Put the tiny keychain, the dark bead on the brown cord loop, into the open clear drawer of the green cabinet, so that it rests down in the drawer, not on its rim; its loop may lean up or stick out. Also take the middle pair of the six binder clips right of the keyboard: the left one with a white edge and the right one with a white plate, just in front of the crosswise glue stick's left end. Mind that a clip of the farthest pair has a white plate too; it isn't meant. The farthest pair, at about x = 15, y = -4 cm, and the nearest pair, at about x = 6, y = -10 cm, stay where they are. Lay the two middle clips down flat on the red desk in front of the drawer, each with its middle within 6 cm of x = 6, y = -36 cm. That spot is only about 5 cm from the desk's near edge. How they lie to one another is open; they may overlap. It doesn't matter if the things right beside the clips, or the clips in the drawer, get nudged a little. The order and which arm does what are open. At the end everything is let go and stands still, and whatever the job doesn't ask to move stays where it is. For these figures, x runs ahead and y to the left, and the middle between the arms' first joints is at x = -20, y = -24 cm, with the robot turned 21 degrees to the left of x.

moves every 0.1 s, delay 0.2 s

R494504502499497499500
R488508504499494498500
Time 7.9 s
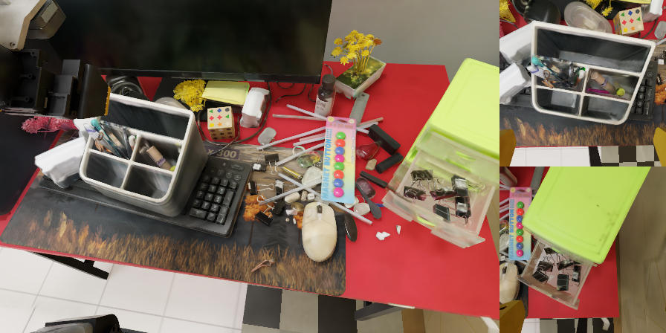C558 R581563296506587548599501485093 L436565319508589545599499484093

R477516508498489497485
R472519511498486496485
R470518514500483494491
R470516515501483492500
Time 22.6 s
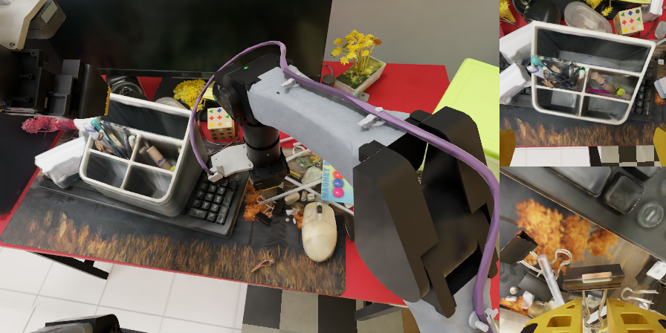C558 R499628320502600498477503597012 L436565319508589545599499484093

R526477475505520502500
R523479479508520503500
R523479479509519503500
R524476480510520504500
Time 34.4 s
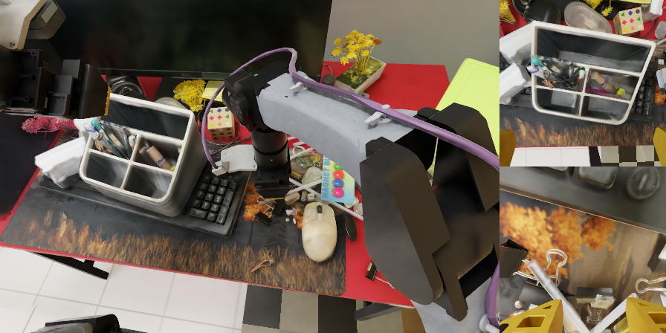C558 R501633321501600498498502600039 L436565319508589545599499484093

R506514503
R504511504
R503509504
R503509503
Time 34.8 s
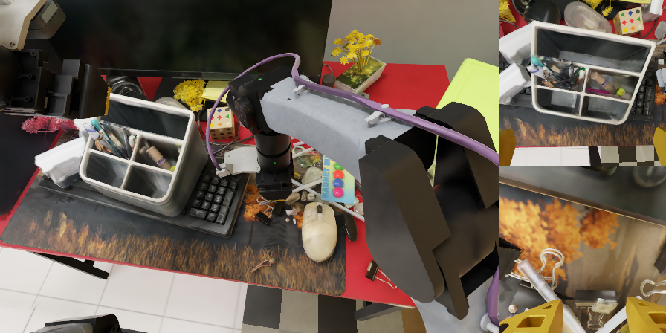C558 R503635321501600497499503600039 L436565319508589545599499484093

R503509503
R503509503
R503507503
R501504502
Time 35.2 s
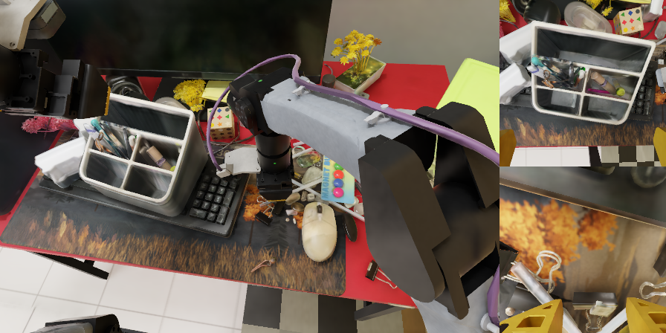C558 R503636322501600497499503600039 L436565319508589545599499484093

R500503501
hold
hold
hold
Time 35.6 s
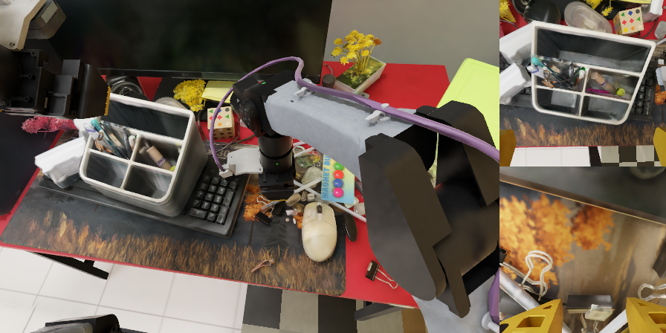C558 R503637322501600498499502600039 L436565319508589545599499484093

hold
R500500499500501500495
R500500499500501500495
R500500499500501500492
R500499500500501500492
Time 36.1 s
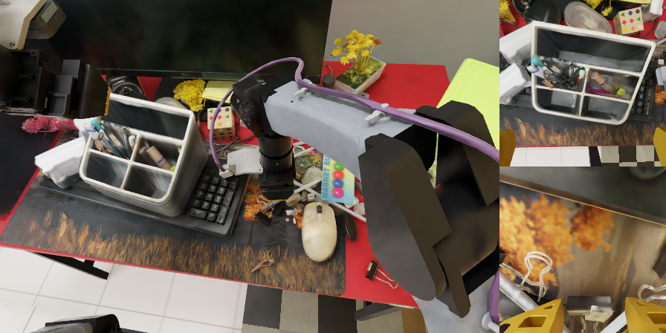C558 R503637322501600498499502600037 L436565319508589545599499484093

R500499500500501500492
R500499500500501500492
R499499500500501500495
R500499500500500500495
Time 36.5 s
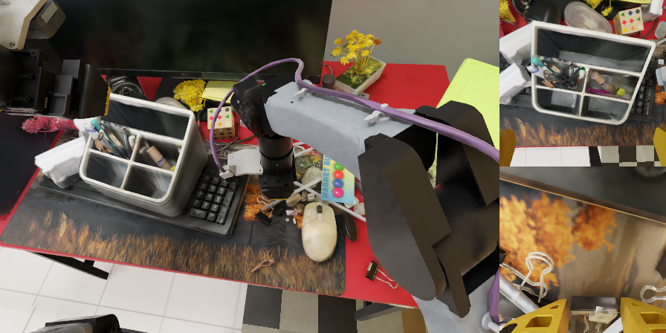C558 R503638322501600498499502600031 L436565319508589545599499484093

R500499500500500500506
hold
hold
hold
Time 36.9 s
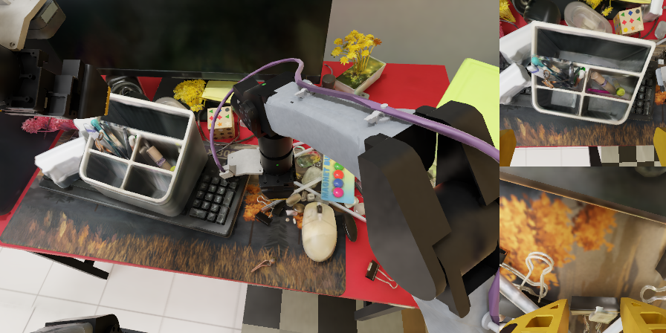C558 R503638322501600498499502600031 L436565319508589545599499484093

R499497500
R498495501
R496494502
R495492502
R495489502
R496489500
R498484497498501498500
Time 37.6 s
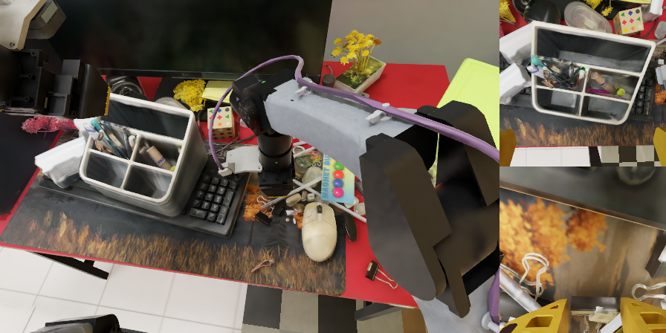C558 R503636324500600500499500600031 L436565319508589545599499484093

R500479495497501498500
R503468492497502498500
R505458489497502498500
R515462477497504498500
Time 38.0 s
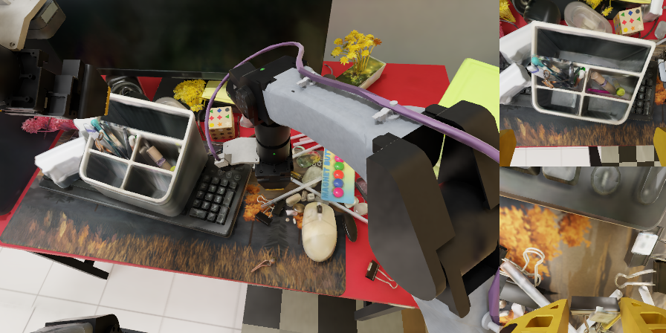C558 R502631325499600501500499600031 L436565319508589545599499484093

R523468467498506498500
R530473459499507498500
R530480459501507499500
R529487465503507500500
